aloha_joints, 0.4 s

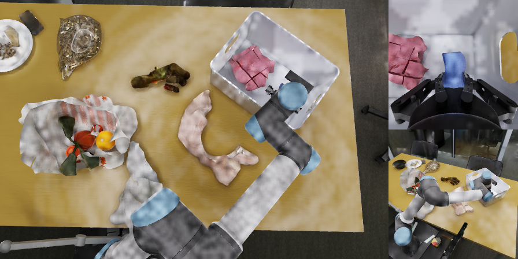R joints -216 -49 64 -122 -89 -7, 749 -378 73, 25 -16 -95, -48 -87 2, 47. Camera 420 -98 1050, 17 2 -99, 16 -99 1
[-3.777, -0.855, 1.108, -2.125, -1.547, -0.128, 0.56]

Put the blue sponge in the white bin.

[-3.777, -0.824, 1.152, -2.194, -1.547, -0.127, 0.10]
